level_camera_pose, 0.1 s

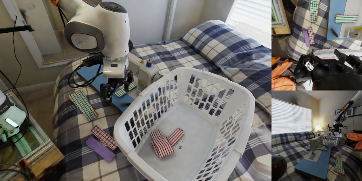R -64 447 418, -2 100 1, 70 1 72, 85. Camera 732, 1 70 71, 100 -2 0
R484612354498600501570501572085

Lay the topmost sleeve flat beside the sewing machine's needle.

R479614357502600501572498570079
